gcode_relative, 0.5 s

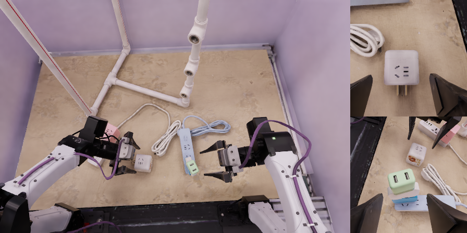R 146 -149 205, -5 95 -32, 96 13 23, 62. L 197 83 86, -15 -85 -50, -99 16 1, 84. Camera -9 -49 909, 41 -2 -91, -5 -100 0

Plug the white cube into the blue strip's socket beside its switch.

T2 G91 G1 X-0.5 Y-10.6 Z-23.7 A-0.2 B0.0 C-0.5 S82.8
